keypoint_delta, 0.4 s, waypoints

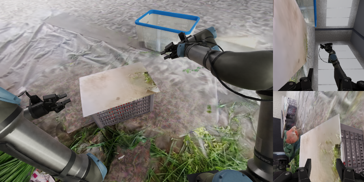R 167 536 771, -85 52 8, 53 83 20, 53. L -427 571 445, 84 0 54, 0 -100 0, 45. Camera 966, -3 76 65, 100 4 0

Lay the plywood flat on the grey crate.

done
